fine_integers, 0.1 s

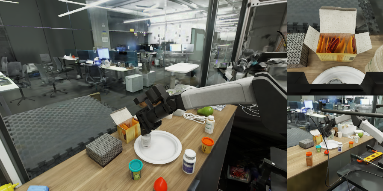R 657 14 80, 73 2 -68, 2 -100 -1, 36. Camera 300 416 472, 63 -69 -36, -75 -66 -2
65736,1423,8012,-28658,-198,-12549,3604

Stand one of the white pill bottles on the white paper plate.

65757,1420,8027,-28653,-197,-12565,0
